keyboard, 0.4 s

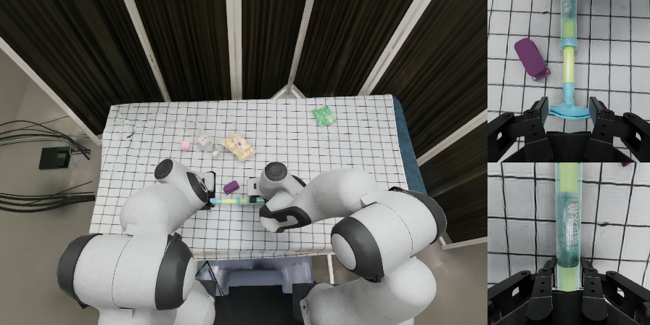R 101 1141 323, 0 100 0, -1 0 100, 26. L -123 1092 320, 34 94 1, 1 0 -100, 50. Camera 1166, 0 92 40, 100 0 0

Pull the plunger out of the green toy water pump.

R> x26 L> d13 f31 w1
